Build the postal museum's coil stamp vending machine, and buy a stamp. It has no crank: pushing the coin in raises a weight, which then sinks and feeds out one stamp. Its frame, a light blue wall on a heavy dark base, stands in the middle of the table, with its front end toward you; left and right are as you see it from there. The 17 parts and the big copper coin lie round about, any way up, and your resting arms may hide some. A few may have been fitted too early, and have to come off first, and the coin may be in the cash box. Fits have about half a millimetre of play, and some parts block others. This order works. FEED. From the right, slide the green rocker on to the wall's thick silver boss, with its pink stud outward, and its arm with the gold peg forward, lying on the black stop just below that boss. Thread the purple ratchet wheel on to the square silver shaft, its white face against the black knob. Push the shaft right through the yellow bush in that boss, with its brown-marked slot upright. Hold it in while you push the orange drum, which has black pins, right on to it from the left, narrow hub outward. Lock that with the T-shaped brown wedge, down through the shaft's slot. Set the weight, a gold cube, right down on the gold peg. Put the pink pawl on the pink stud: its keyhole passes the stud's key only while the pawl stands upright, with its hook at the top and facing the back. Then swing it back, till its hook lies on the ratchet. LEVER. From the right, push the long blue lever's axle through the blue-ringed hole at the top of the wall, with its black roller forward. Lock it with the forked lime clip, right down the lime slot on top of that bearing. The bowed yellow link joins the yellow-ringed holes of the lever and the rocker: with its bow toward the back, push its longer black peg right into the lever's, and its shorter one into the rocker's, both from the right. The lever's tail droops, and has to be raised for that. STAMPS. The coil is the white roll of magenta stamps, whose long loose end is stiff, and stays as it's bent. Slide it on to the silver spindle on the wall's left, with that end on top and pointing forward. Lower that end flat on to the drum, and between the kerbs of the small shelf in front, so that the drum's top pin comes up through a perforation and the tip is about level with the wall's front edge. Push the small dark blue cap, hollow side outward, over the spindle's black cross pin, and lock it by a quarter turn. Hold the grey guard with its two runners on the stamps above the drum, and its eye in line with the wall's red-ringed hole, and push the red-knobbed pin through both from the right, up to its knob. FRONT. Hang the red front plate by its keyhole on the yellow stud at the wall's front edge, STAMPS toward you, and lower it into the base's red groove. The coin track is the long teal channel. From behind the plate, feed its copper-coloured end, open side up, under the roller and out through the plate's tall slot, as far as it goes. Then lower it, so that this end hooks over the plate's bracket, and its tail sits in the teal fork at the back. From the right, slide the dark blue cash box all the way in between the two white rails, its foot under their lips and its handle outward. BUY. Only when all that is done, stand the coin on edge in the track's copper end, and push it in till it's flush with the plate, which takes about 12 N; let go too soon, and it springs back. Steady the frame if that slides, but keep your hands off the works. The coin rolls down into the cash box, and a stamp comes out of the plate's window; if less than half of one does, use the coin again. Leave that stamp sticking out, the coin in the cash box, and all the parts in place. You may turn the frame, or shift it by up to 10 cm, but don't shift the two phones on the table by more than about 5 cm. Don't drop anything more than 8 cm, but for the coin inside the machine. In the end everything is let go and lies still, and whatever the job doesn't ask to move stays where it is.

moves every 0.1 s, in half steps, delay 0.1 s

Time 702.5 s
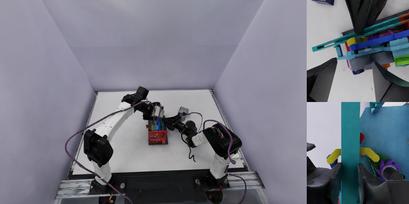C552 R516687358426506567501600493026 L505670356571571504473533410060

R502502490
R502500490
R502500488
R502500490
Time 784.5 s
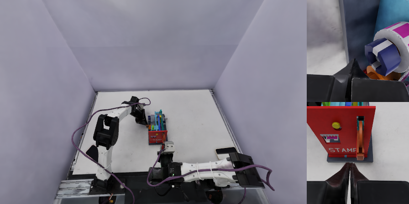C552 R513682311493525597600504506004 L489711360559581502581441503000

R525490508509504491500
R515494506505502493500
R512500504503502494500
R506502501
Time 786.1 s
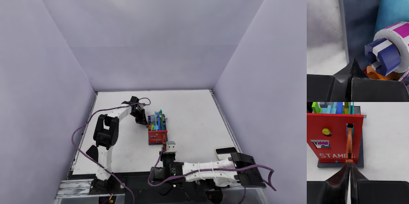C552 R517680313496520598600498504004 L489711360559581502581441503000

hold
hold
hold
hold
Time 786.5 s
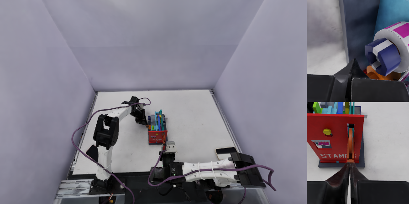C552 R517680313496520598600499504004 L489711360559581502581441503000

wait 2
R500502502 L508508503
R499502504 L513516506502500500500
R499502506 L515524505
R503502509 L518532503
R505504509 L518534503
R507506509 L515534505
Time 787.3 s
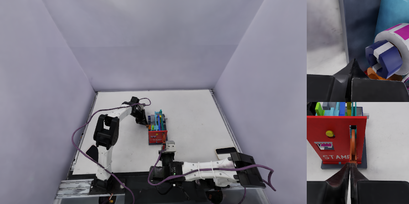C552 R515680314496520598600501504004 L490712360559581503581441502000

R509506509 L513532508
R511506510 L509534508
R509504509 L504546499495500505500
R509502509 L500556490491500509500
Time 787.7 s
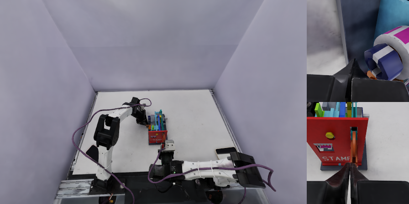C552 R515680315496520598600500504004 L491713360559581504581441501000

R509500509 L497566483488500512500
R509500509 L494576477486500514500
R509500508 L496568477486500512500
R509500506 L496566477486502512500
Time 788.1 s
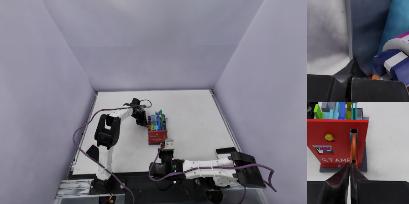C552 R515681316496520598600500504004 L490717359556583502583444503000

R509500506 L497560481488502510500
R509500506 L496562477486502510500
R509500506 L497556479487502508500
R510502504 L497552479489502508500
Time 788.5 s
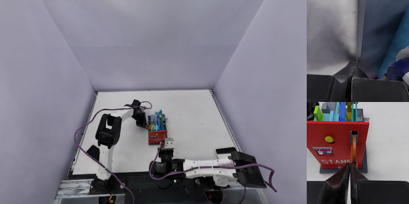C552 R515681317496520598600500504004 L489720358553585500585447504000

R510502504 L497552479489502508500
R512502504 L496556477486502510500
R512500504 L494560473486502512500
R512500504 L493562470486502514500
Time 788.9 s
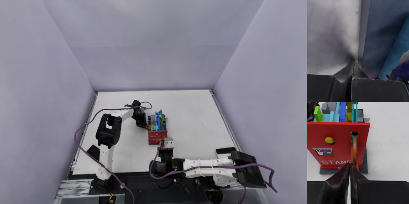C552 R515681318496520598600499504004 L489721357553585500585447505000

R510500504 L493562470486502512500
R510500502 L493562470486502512500
R510500502 L493562470486504512500
R510502500 L493562470486504512500
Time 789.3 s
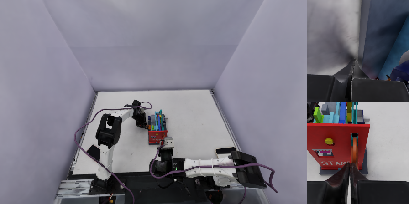C552 R515681318496520598600499504004 L489721357553585500585447505000

R510502500 L493562470486502512500
R510500500 L493562470486502512500
R506500501 L493562470486502512500
L493562470486502512500
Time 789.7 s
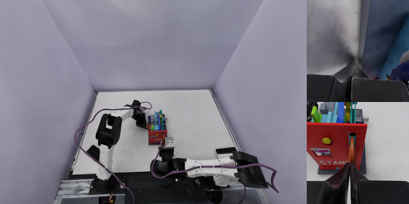C552 R516681318496520598600499504004 L489721357553585500585447505000

L493562470486502512500
L493562470486502512500
L493562470484504512500
L493546479489502508500
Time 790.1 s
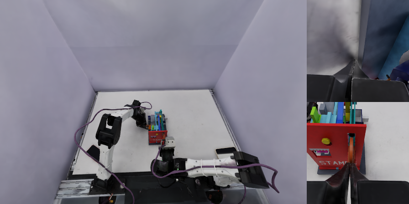C552 R516681318496520598600499505004 L489721357553585500585447505000

L494530487493500507500
L495516495497500504500
L496500501500500500500
L494490501
L491476503
L493464503
L492452509
L497456518507494493500
L502464523510488487500
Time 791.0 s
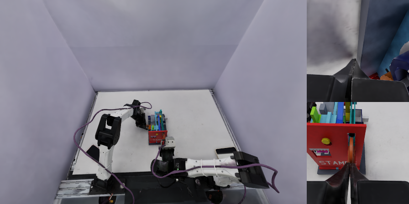C552 R516681318496520598600499505004 L488718356552585497585448506000

L504474523511482482500
L511484520510478475500
L517488523511478471500
L522486528511476467500
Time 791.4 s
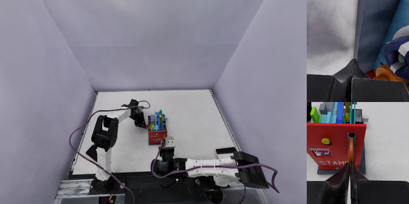C552 R516681318496520598600499505004 L487715356556583504582444510000

L525480534514476466500
L525476536516476466500
L524476538516478466500
L525476536515480468500
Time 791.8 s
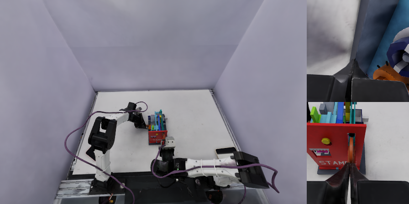C552 R516681318496520598600499505004 L488716356563577513575436518000

L529482535514486474500
L529486531511492480500
L526484528510498485500
L525492522508500487500
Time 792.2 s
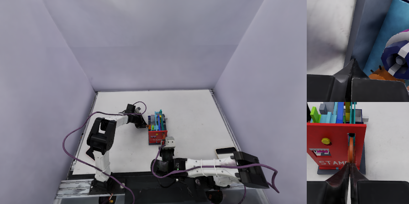C552 R516681318496520598600499505004 L490716359567571520568430521000

L523498518506502489500
L522500516506502491500
L520506511504502490500
L519512509503504492500
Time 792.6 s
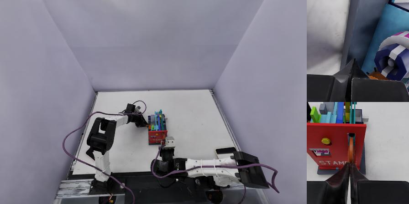C552 R516681318496520598600499505004 L491715361568570523567428521000

L519516507501504492500
L517520505501504494500
L518522503499504494500
L518522501499504494500
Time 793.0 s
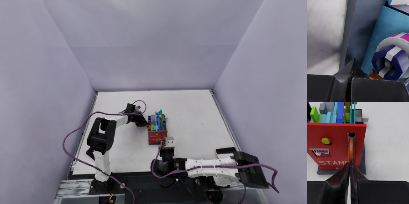C552 R516681318496520598600499505004 L491714362568569524566428520000

L516522501499504494500
L516522501497504493500
L516524499497504493500
L514524498497504493500
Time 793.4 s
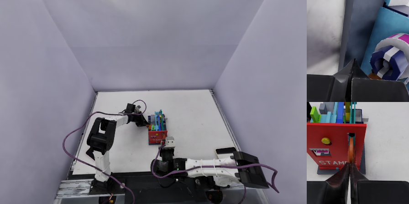C552 R516681318496520598600499505004 L491714362569568525566427519000

L514520498497504495500
L510508500
L504504501
hold
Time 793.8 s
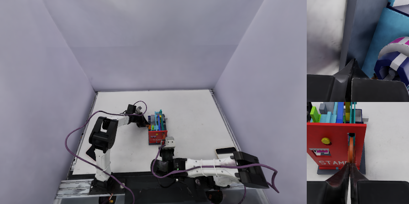C552 R516681318496520598600499505004 L493716362571567523564425519000

hold
L498504502
L498504502
L498504502
L498502502
L498502502
hold
L498502502
L498502502
L496502499
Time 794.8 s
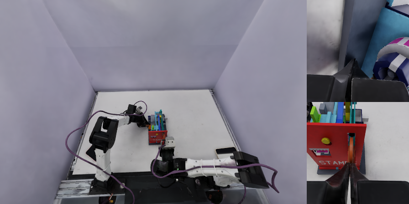C552 R516681318496520598600499505004 L494716362572566522563425519000

L496502499
L496502499
L496502499
L496502499
hold
L495514493497498506500
L492528487492498509500
L487540480490498513500
L484552473486498514500
L481562467483498518500
L480568462483498520500
L478574460480498521500
L478574460480498521500
L474580457480498523500
L473584453478498525500
L471588451478498525500
L470594447476498526500
L468598444475498528500
L468598444475498528500
L468598444475498528500
L468598444475498528500
L468598444475498528500
L468598444475498528500
L468598444473498528500
L468598444475498528500
L468596444475498528500
R500502502 L468598444475498528500
R501504506 L468598444475498528500
R501506508 L468598444475498528500
R498504510 L468598444475498528500
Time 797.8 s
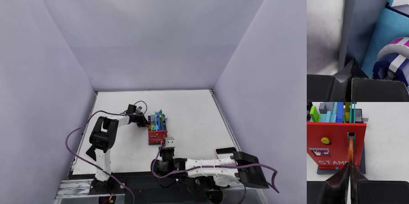C552 R516681319496520598600499505004 L494717362571566522564425519000

R501502516 L468598444475498528500
R505504519498502500500 L468596444475498528500
R505506519 L468598444475498528500
R505510517495500495500 L468598444475498528500
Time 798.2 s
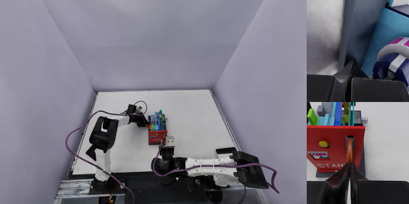C552 R516681320496519598600499504004 L494717362571566522564425519000

R505514519495500495500 L468598444475498528500
R507518521493500495500 L468596444475498528500
R506518523492500497500 L468596444475498528500
R506518525492502499500 L468598444475498528500
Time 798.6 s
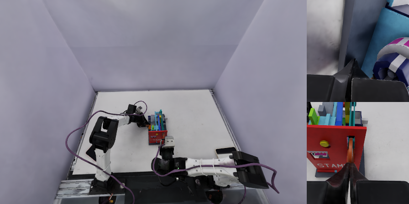C552 R516681320496519598600497505003 L494717362571566522564425519000

R506518527492502499500 L468598444475498528500
R506518525492500499500 L468598444475498528500
R504520523492500497500 L468596444475498528500
R505520519493498495500 L468596444475498528500
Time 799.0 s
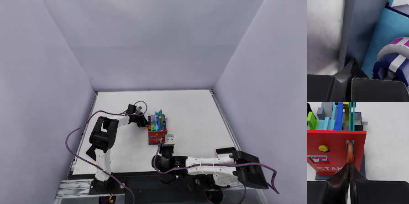C552 R516681323496519598600499504003 L494717362571566522564425519000

R503520517493496493500 L468598444475498528500
R503520517493496493500 L468598444475498528500
R504522515493496493500 L468598444475498528500
R502522514491496492500 L468596444475498528500
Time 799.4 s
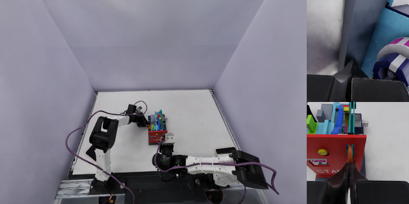C552 R516681324496519598600499504003 L494717362571566522564425519000

R502522514491496492500 L468598444475498528500
R502524512491494492500 L468596444475498528500
R500524512491494492500 L468598444475498528500
R500524512491494491500 L468598444475498528500
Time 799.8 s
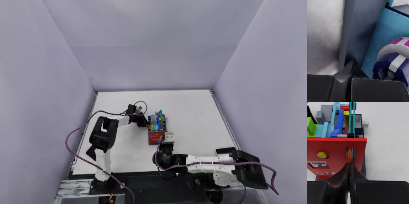C552 R516681325496520598600499504003 L494717362571566522564425519000

R500522512491494492500 L468596444475498528500
R500522512493494493500 L468596444475498528500
R498520512493494493500 L468596444475498528500
R498518512495494493500 L468598444475498528500
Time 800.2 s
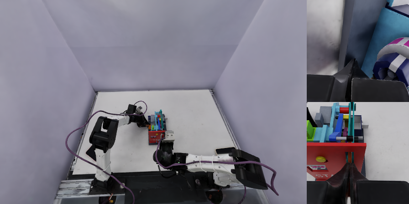C552 R516681327496520598600500504003 L494717362571566522564425519000

R494516509495494493500 L468598444475498528500
R494514511495494495500 L468598444475498528500
R493514507495494495500 L468596444475498528500
R493514505495494495500 L468598444475498528500
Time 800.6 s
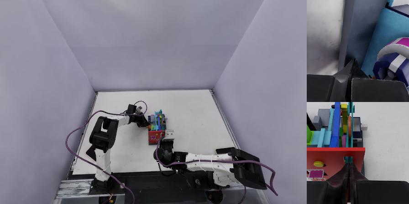C552 R517681329497520598600499503003 L494717362571566522564425519000

R493514503494494497500 L468598444475498528500
R493514503494494497500 L468598444475498528500
R493514503494494497500 L468598444475498528500
R493514503494494497500 L468598444475498528500
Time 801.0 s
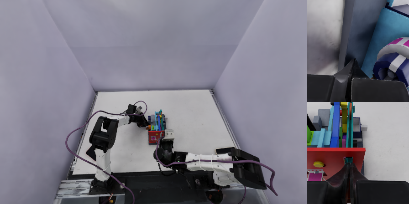C552 R517681329497520598600498503003 L494717362571566522564425519000

R493514503494494497500 L468598444475498528500
R493514503494494499500 L468598444475498528500
R493514503494494499500 L468596444475498528500
R493514503494494499500 L468596444475498528500
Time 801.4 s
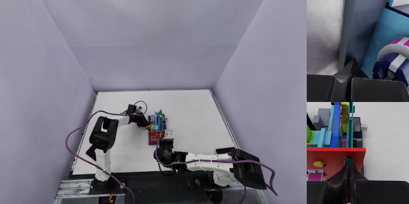C552 R516681329497520598600497504003 L494717362571566522564425519000

R495506491496496499500 L473582455478498523500
R497498479498498500500 L475566466483498520500
R499496469 L480550474488498514500
R500494460 L485534481492498511500
R499492455498496500500 L489520490497498506500
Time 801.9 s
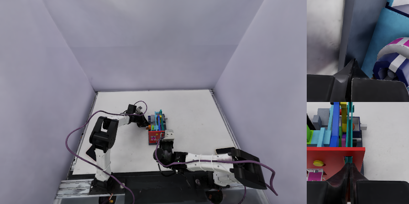C552 R517682328498520598600498503003 L494717362571566522564425519000

R495490455497494504500 L494504499500498502500
R495486457497496504500 L490490498
R495484457499496504500 L484476497500498500500
R494484459 L471464491
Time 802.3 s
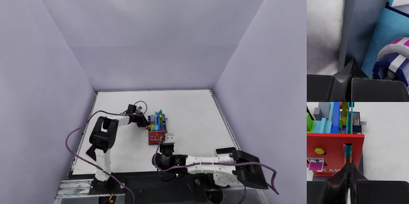C552 R517682323497521598600497504003 L494717362571566522564425519000

R494482463499498506500 L459454487
R495482471 L465454490
R494482475 L463446492
R495482479503500507500 L469444491507502495500
